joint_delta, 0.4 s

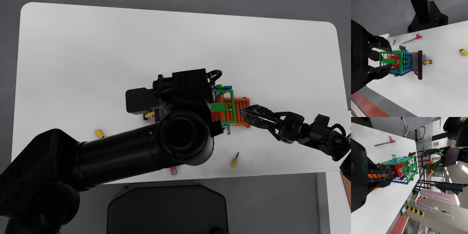R joints -63 -69 107 -98 -54 -25 16, 431 -149 131, 42 82 -39, 90 -44 5, 0. L joints -59 28 -63 -117 164 -80 84, 419 11 204, 1 -37 -93, 100 5 -1, 44. Camera 300 194 843, 15 -18 -97, -3 -98 18

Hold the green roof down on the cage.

R558468522406531481296500 L415401404613489467510499
